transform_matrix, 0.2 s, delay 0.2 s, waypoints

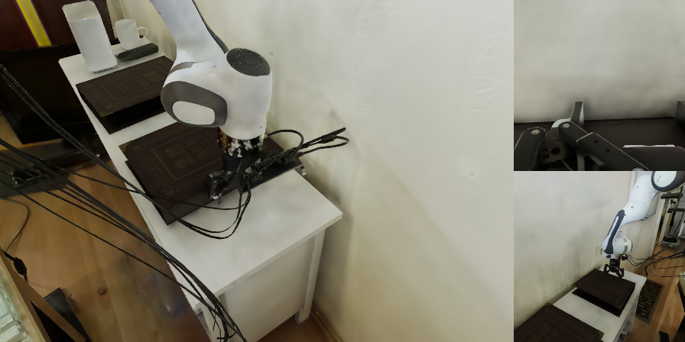R 507 -178 3, -2 18 -98, -98 17 5, 88. Camera 182 -589 570, 50 52 -69, 70 -72 -3
matrix: -0.175 -0.984 -0.017 0.507 -0.970 0.170 0.176 -0.178 -0.170 0.047 -0.984 0.003; gripper: 0.088

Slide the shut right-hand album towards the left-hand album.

matrix: -0.188 -0.982 -0.036 0.501 -0.966 0.178 0.187 -0.101 -0.177 0.070 -0.982 0.010
